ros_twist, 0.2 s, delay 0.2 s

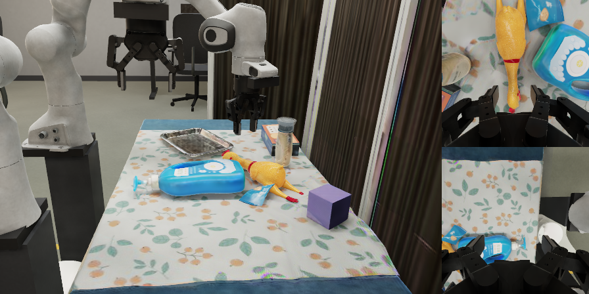R 321 -253 310, -4 -1 -100, -100 0 4, 85. L 565 15 139, 0 -1 -100, -85 -52 0, 49. Camera 401 -998 463, 9 93 -35, 100 -9 2

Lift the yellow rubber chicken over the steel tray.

right_twist: {linear: {x: 0.000, y: 0.000, z: 0.000}, angular: {x: 0.00, y: 0.00, z: 0.00}}
right_gripper: {position: 0.085}
left_twist: {linear: {x: 0.009, y: 0.000, z: -0.079}, angular: {x: -0.01, y: 0.01, z: 0.05}}
left_gripper: {position: 0.049}
